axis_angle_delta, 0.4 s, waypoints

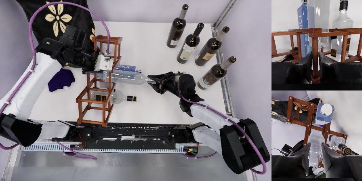R 268 -96 146, 63 69 -35, -52 4 -86, 28. L 281 138 219, 11 -59 -80, -97 11 -21, 12. Camera -32 -23 830, 33 0 -94, 1 -100 0

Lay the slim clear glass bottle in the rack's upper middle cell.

right position: 1.3 1.4 2.7; rotation: 0.49 -0.83 -0.27 6.2; gripper: 0.0
left position: 0.0 0.0 0.0; rotation: 0.78 -0.58 0.25 0.1; gripper: 0.0
